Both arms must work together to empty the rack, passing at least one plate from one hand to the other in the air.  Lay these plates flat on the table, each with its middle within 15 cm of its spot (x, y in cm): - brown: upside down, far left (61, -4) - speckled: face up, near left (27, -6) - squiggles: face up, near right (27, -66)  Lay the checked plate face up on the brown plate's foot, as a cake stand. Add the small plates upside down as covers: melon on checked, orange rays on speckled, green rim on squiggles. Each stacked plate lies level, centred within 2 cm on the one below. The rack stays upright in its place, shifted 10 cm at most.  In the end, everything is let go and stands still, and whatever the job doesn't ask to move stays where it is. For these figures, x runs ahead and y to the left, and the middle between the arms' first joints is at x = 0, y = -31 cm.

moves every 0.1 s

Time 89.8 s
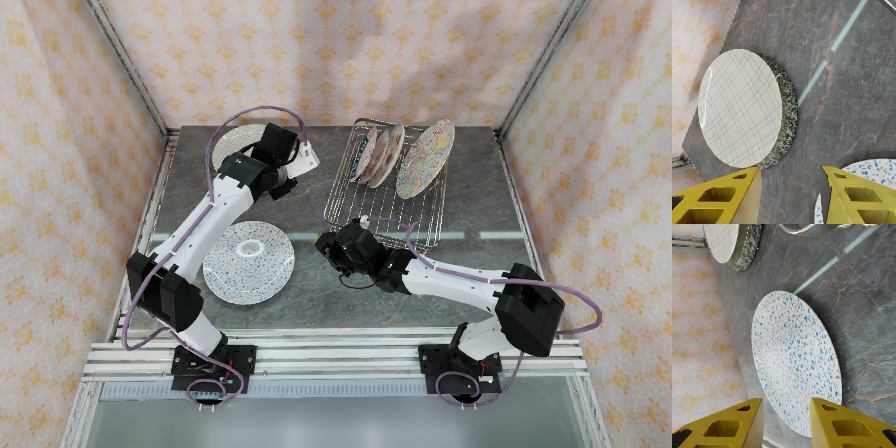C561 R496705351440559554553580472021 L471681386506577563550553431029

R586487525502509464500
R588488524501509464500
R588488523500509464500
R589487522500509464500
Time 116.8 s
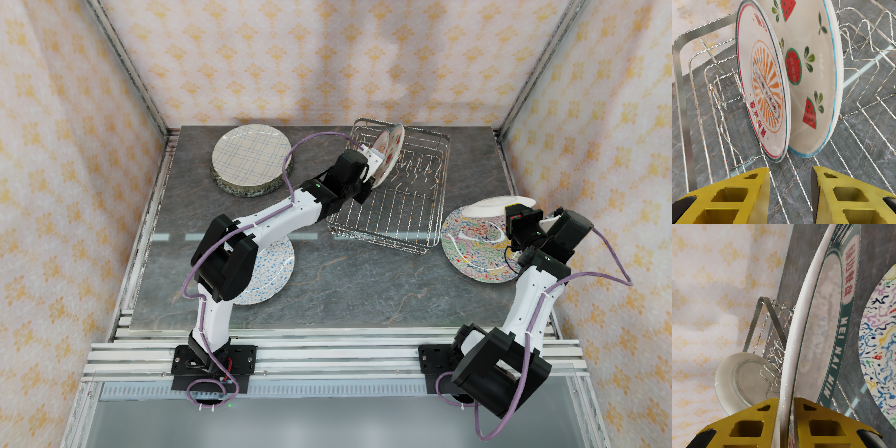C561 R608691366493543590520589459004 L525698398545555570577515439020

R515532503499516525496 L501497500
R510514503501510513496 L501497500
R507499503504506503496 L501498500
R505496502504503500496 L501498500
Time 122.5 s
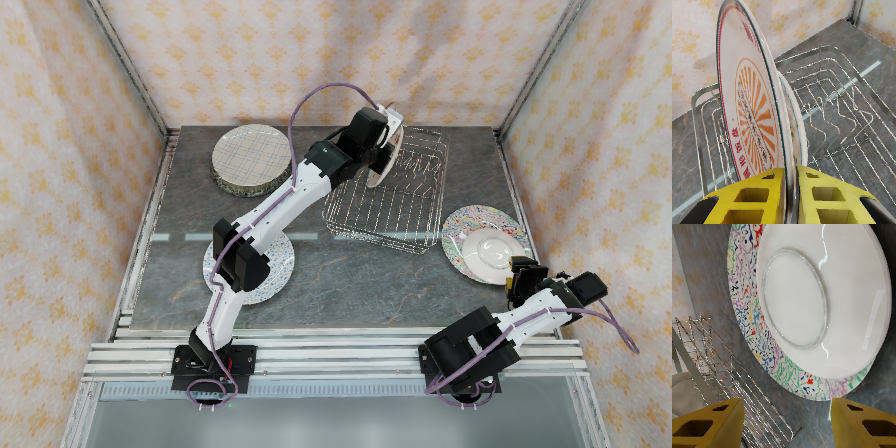C561 R613714337496567574500574433042 L532669399547554570579509440005

L504497500
L505502501
L504502502
L503502503
L503502503
L503502503
L503502503
L503502502
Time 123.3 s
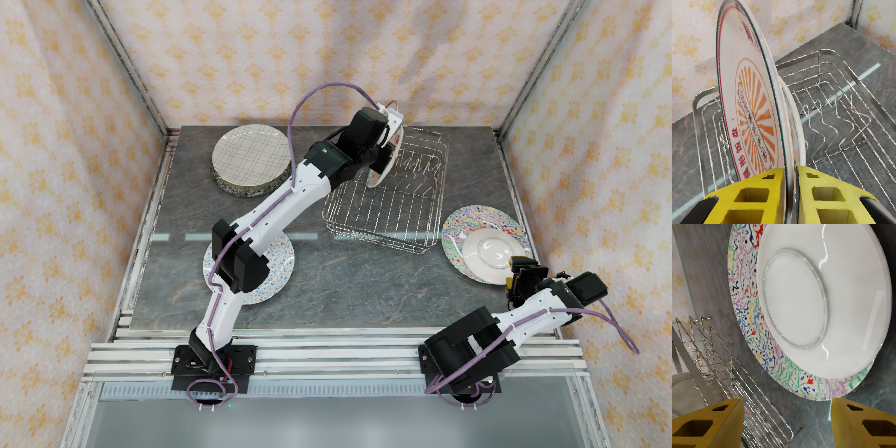C561 R613714337497567574500574433042 L533668399547553570579509440005

L503502502
L502502502
L502503502
L502504502
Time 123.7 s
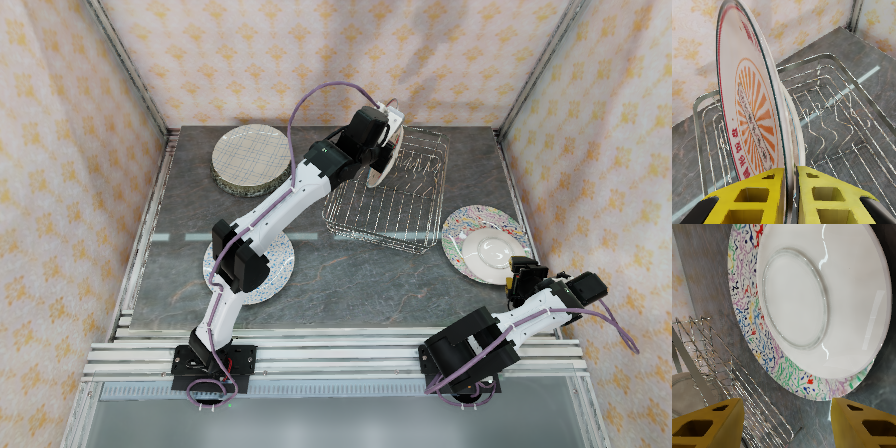C561 R613714337497567574500574433042 L533667399548552570579508440005

L501505501
L501504500
hold
hold
hold
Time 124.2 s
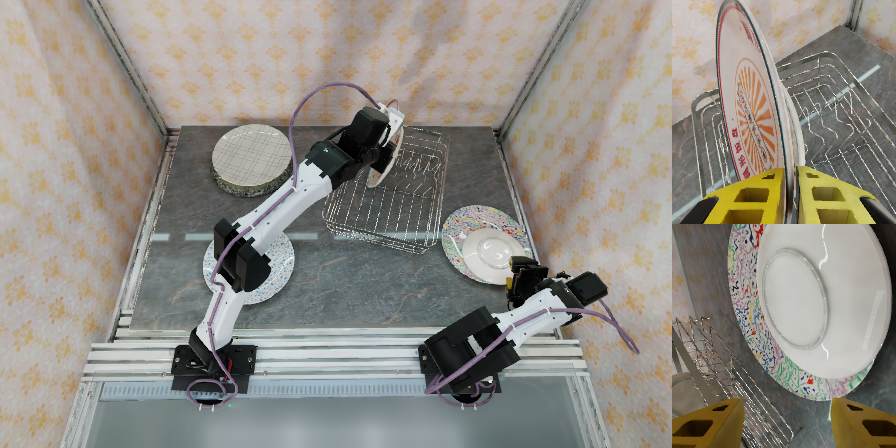C561 R613714337497567574500574433042 L533668400548553570579508440005

R508508499493512503460 L474496491495497493496
R516515497487524505460 L448490483490493487496
R522521495481533507479 L425485473485490480496
R527525493478539509500 L413462472486487473496
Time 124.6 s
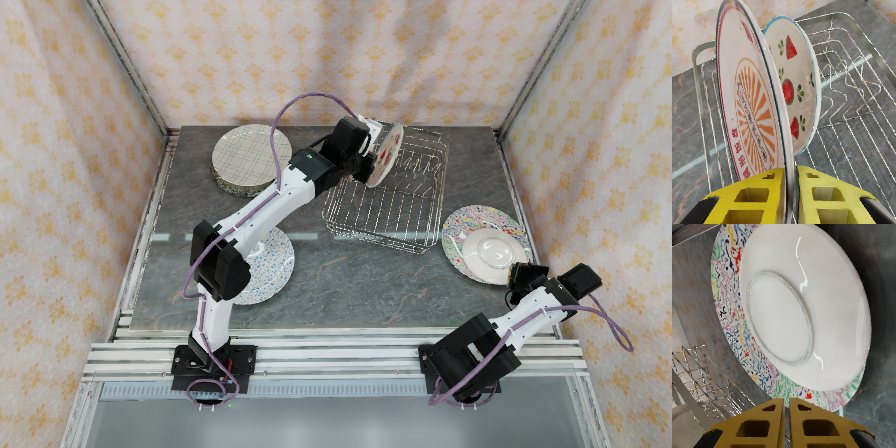C561 R616717337506574567484566427000 L519675395545561566584496446005

R532526491476543509500 L415454468488487468496
R535527489475546508500 L423463463487489467496
R537523489475547506500 L429486457483491468496
R540518490476547504500 L433504455479492468496
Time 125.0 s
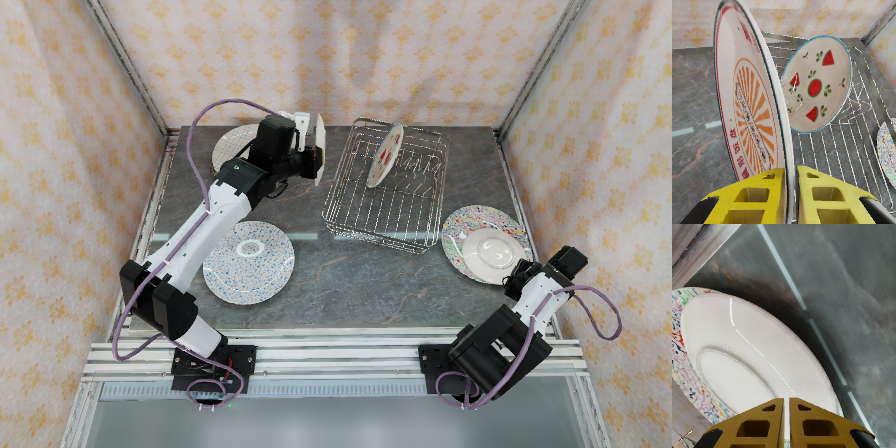C561 R621727335515590541448542426000 L490665386550554568587465464005

R533507493483535500500 L437517452477493468496
R524502494489523497500 L440521450477494467496
R514498494494513496500 L446525448478495466496
R510497496496507496500 L450528446479496466496
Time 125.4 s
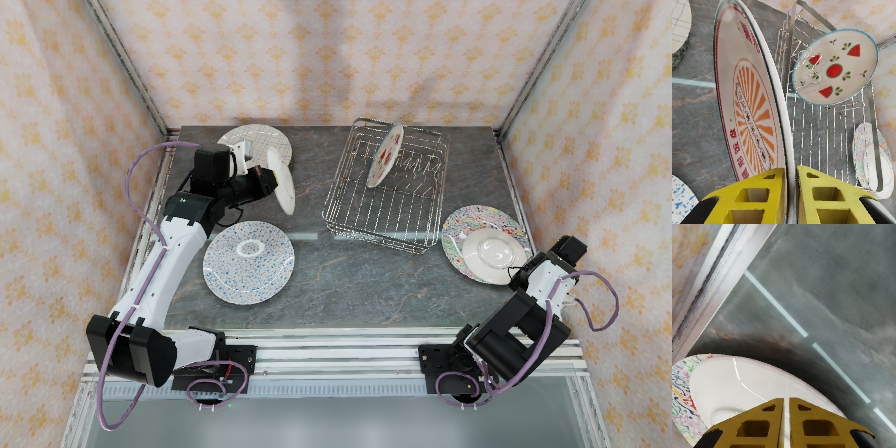C561 R627729334521594528432535436000 L465675375555554564576435490005

R508497498496504497500 L456534445479497466496
R507497499497502497500 L460538445478498465496
R505498500497501498500 L464542444478499465496
R502500499 L467546442477500464496
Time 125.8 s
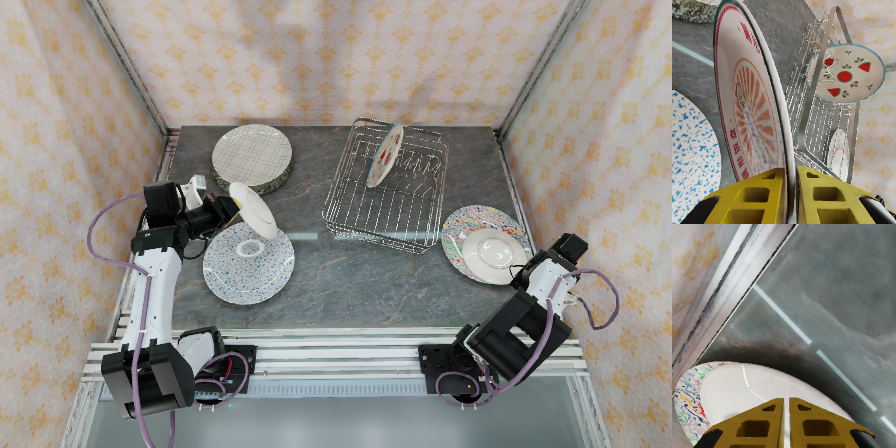C561 R628728334525593526431536437000 L444688364559549564554417515005

L488532450483505472496
L509516461489509479496
L524503472495512485496
R498501499 L522501477496510487496
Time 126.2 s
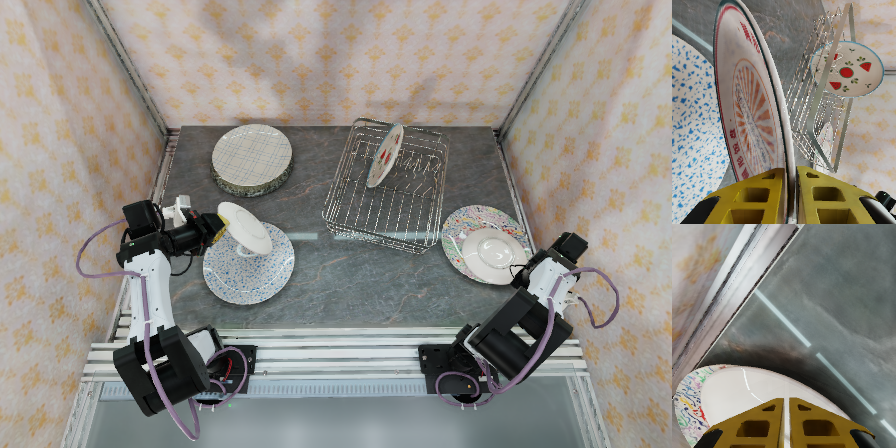C561 R629728334525593525431535437000 L439694358564547561543412521004

R498501499 L519502479495508489496
R498501499 L517503480495507489496
R498501499 L515504482494505490496
R498501499 L512503485494504491496
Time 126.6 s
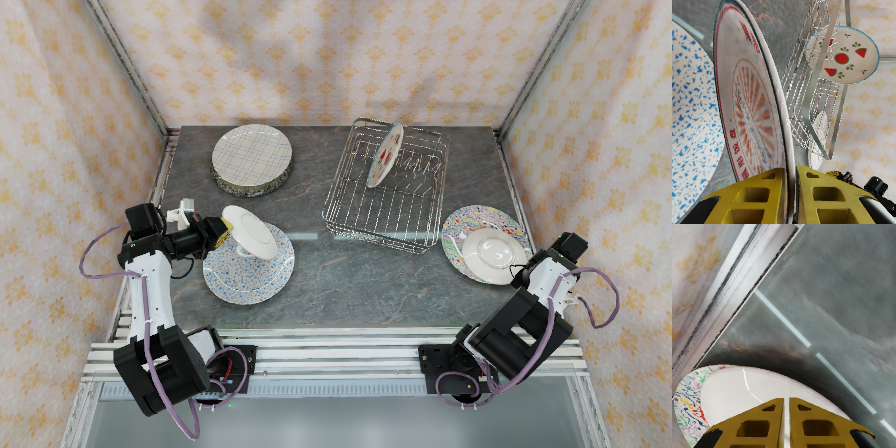C561 R629728334525594525431535437000 L441694355569544557540411521004

L509500489496502494496
L506499493497501496496
L503499496
L501499498
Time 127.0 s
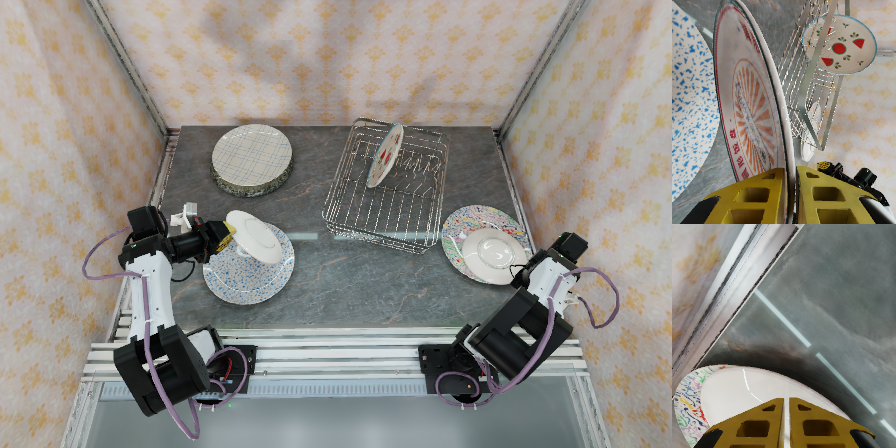C561 R629728334525594525431535437000 L443695353572543554536410523004

hold
hold
hold
hold
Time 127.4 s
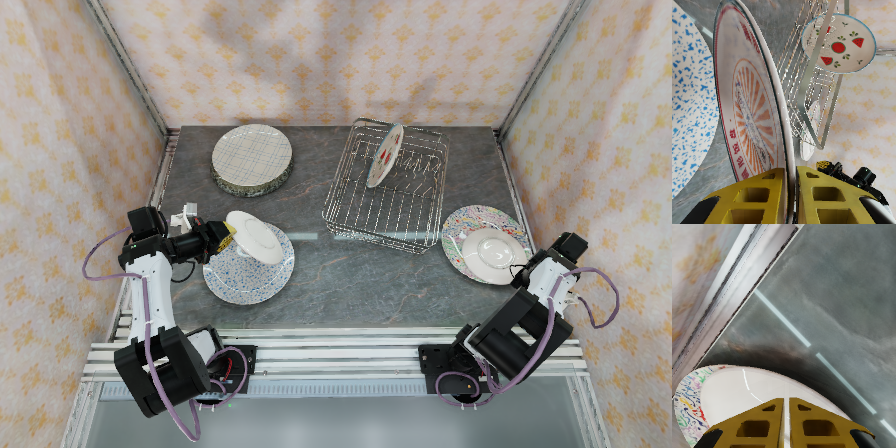C561 R629728334525594525431535437000 L443694353572543554536410523004

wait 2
R500509500 L499512501
R501518500 L499524501501500501496
R500523500 L499529501
R500525500 L498525504503500502496
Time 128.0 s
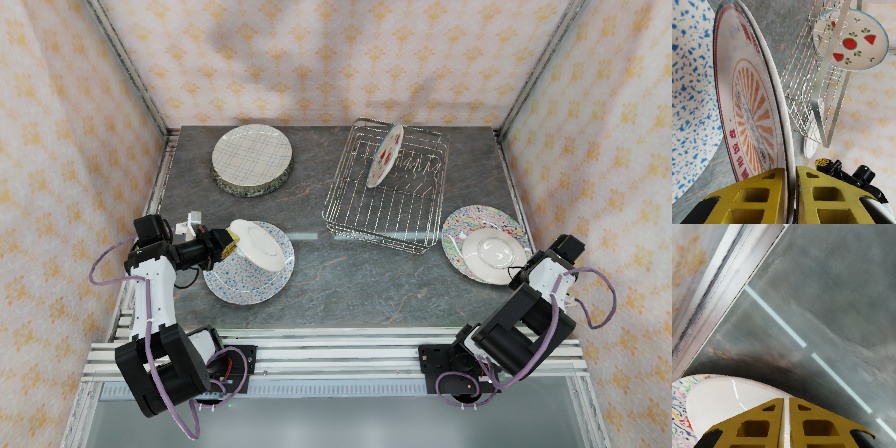C561 R628732333523595523430532436000 L444701350573543553535410526004

R501518501 L484524501503500507496
R502513502502499498500 L471529496500500512496
R501508505502499498500 L465538490497500515514
R500507506 L465546485494501519500
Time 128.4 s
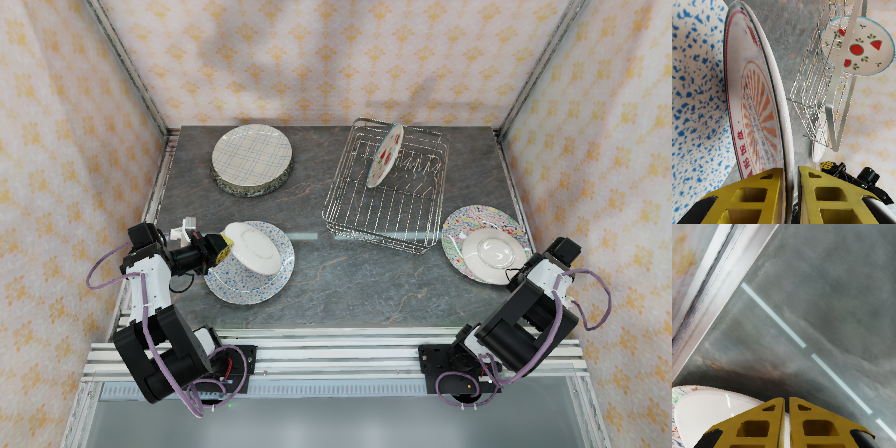C561 R628735334524594523431533436000 L438707350571545555537411525011

R497506508 L469553484491502524500
R496505509 L475553483489504523494
R496504511 L481554484488503522500
R497504511501502498500 L483555485487502521504
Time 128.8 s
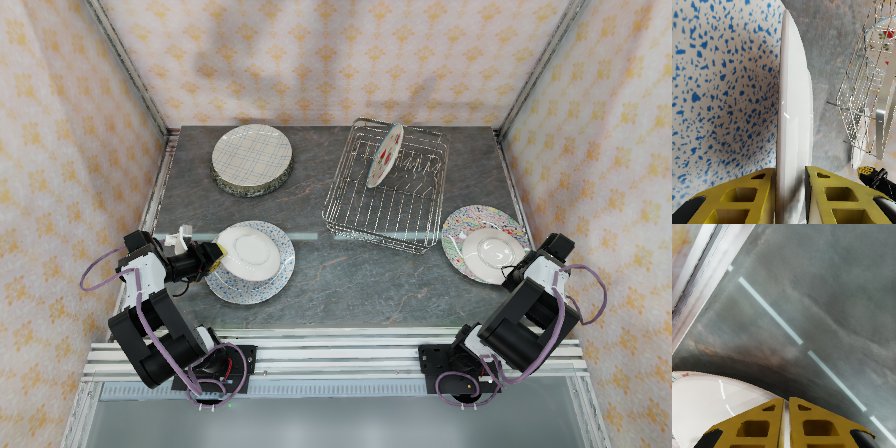C561 R626736336522595524433532434000 L433717348564556552550418528015

R498503512501503498500 L485555487485502523511
R499502513501503498500 L484553490484501525508
R500502513501503498500 L487536496489501519512
R499501514501503498500 L486524499493499514509
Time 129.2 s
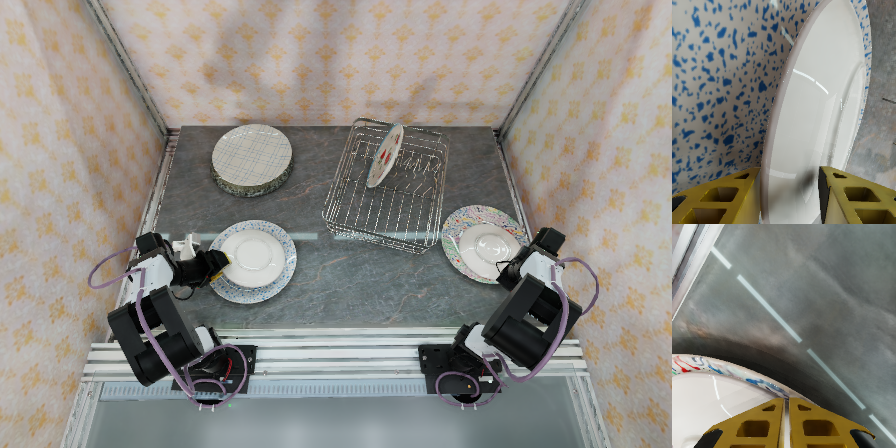C561 R623737340521595524432532433000 L432728345556570544563430534030

R501501514502503497500 L487519498494498510505
R502500515502503496500 L489516498495498507500
R504501514502503496500 L492513497495498506512
R504501513502503496500 L493510497495498505512
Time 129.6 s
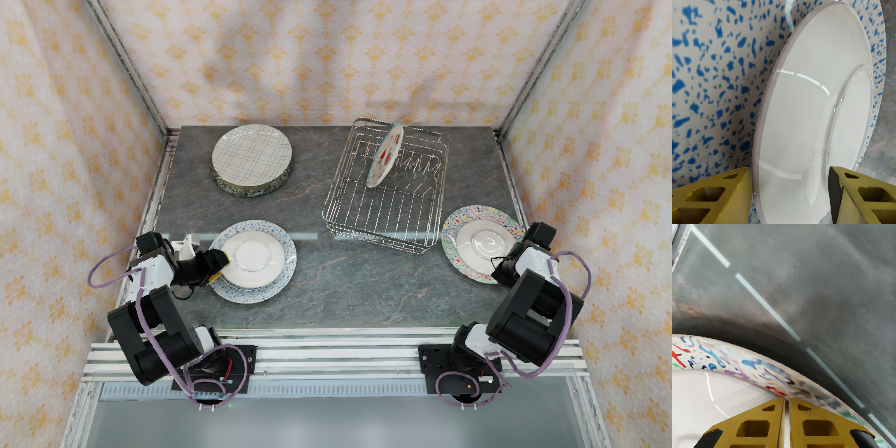C561 R621738343521595524432531433000 L430729345553573543565432535041

R505500512502504496500 L492508496495499505507
R505500511502503496500 L490506495496499504500
R506500508502503497500 L485505492497499504500
R506500505502503497500 L481505491497500504500
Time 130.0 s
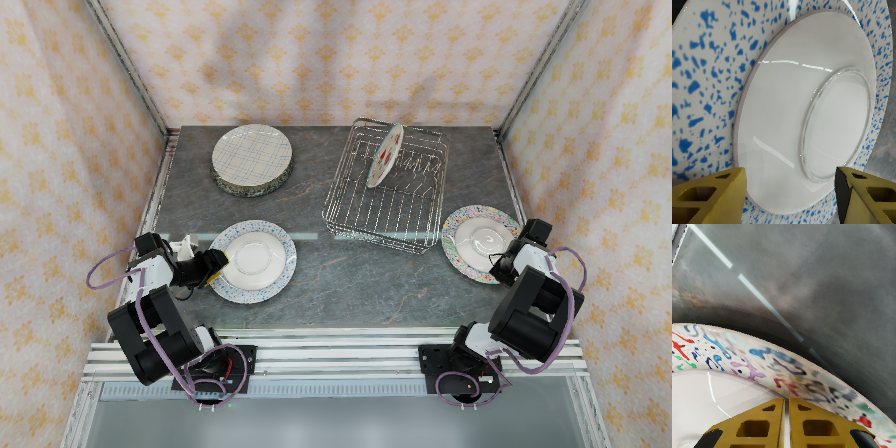C561 R621738345522595524432532434000 L428730345551574544565433536044

R506500504501502497500 L478504487497500503500
R506500504501502497500 L479503485496502503500
R507493501501502497500 L479483485497503503500
R507485498 L481465486497504503500
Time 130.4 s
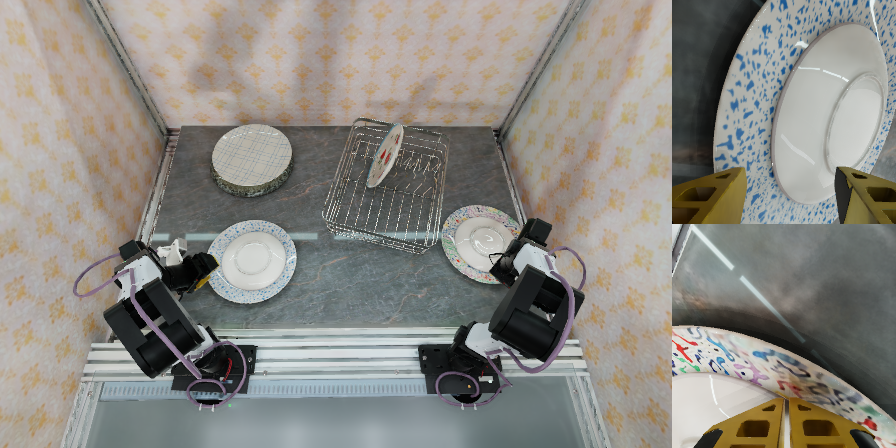C561 R622738346523594524432533435000 L421728342549575545565434538044

R506470497 L512462500504509507481
R505457494 L546468511509515510482
R500439495501494494530 L572475519513518512490
R495429494500488491530 L570481527514513513500
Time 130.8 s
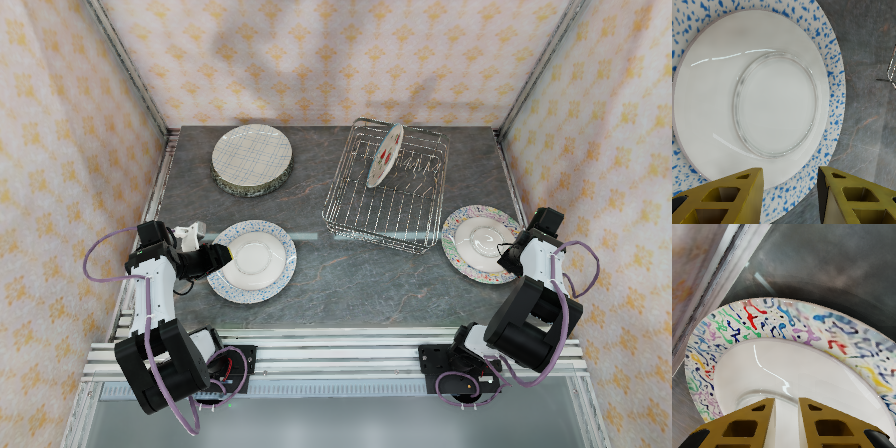C561 R624724349527592530434540436018 L439716345553573543577437512027

R491427489498482488540 L559484537516507514500
R489430485496479486521 L554482548519503516500
R490457483494484490511 L552479554523501516500
R492481484493490494500 L552474561526500516500
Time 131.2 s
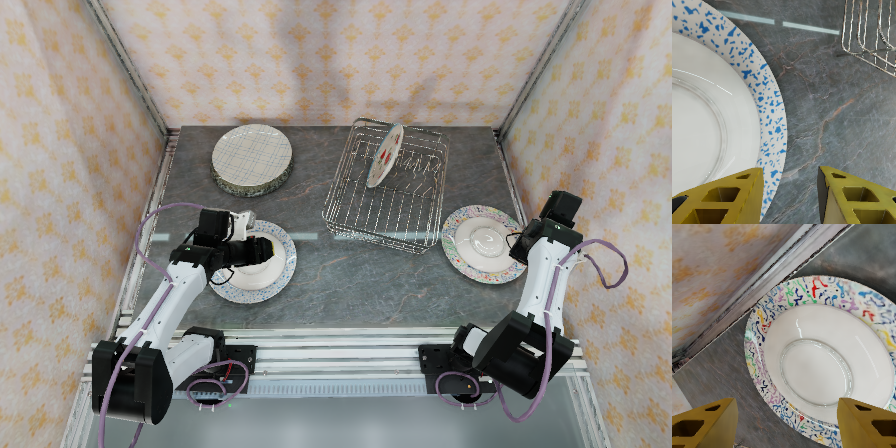C561 R623703348534587537450549429048 L463714350554574541583446487027

R494499486493494498500 L553467568530500515500
R496502489495496499500 L557459572533501514500
R498500492497497499500 L560458571535503513500
R498499493498498498500 L562459569535504513500
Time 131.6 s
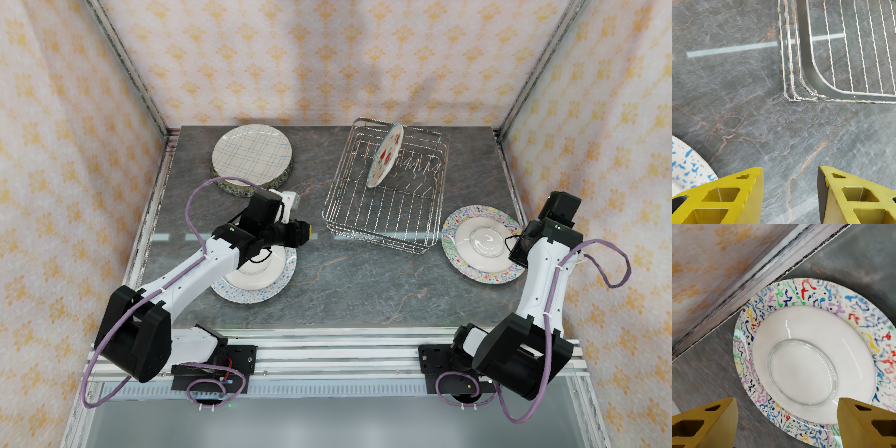C561 R622703347533588534453546425048 L486708363552570548585461465027

R499499494 L564460567535506514500
R500499495 L566461565535508514500
R500500497 L567462564535509514500
R500502498 L568465561535510514500
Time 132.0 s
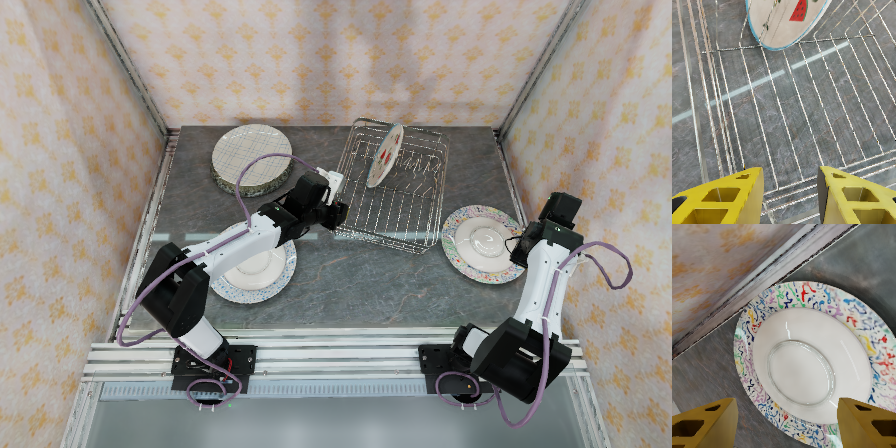C561 R622702346534588534455547425048 L510702377553564556581481445027

R499503498 L569469559535510514500
R499503498 L570471557534511514500
R499503499 L545476545527506511500
L520480532520500507500
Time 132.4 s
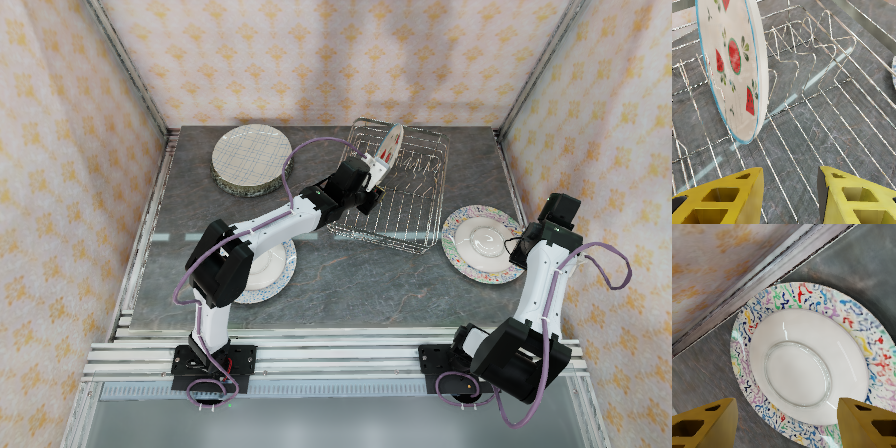C561 R622703345534588534454547424048 L530698388556557560572503430027

L500484522514496504500
L498484520512495502500
L499484519511494501500
L499485519510494500500
